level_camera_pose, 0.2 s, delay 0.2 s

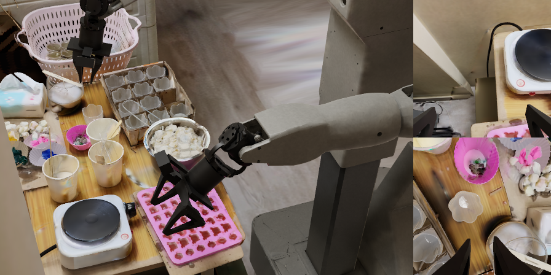R -300 1033 1346, -19 96 -20, -98 -19 2, 22. L -86 1007 875, -72 62 -31, -29 14 95, 89. Base. Head -9 58. Camera 1173, 0 68 74, 100 0 0
R425758586481596480402481502022 L478752469428562469471514595089 B500500500 E500500

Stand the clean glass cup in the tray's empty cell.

R423760582493599489403491479023
